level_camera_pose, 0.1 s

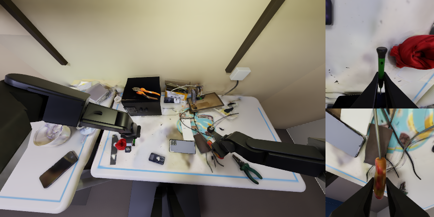R 296 571 78, 0 100 -3, 86 2 51, 28. L -170 611 160, 0 100 2, -100 0 -2, 13. Base. Camera 662, 1 87 50, 100 -1 0
R574643269500600497586502551028 L458653290500600502400500498013 B500500500

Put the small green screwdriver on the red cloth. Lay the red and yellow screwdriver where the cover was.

R562643271498600497589503545015 L457656290500600501400500500000
